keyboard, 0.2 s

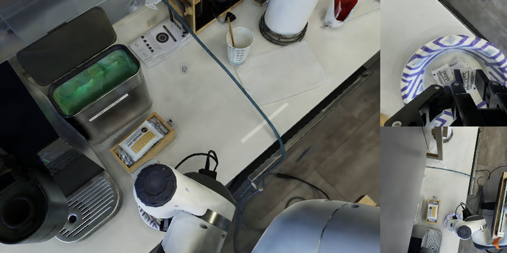R -61 788 71, 1 100 -1, -15 0 -99, 24. Camera 837, -2 93 36, 100 2 0

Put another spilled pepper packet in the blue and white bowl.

> x23
